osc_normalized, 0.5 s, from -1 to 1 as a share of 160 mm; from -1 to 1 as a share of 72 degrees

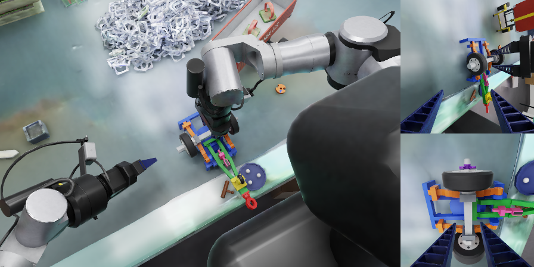R 359 -24 109, 0 0 -100, -100 -4 0, 42. L 331 182 163, 26 -72 -64, -11 -68 72, 80. Camera 92 151 918, 31 -17 -94, -48 -88 0

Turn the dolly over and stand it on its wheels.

[0.004, -0.002, -0.106, 0.000, 0.000, 0.000, 0.19, 0.000, 0.000, 0.000, 0.000, 0.000, 0.000, -0.54]
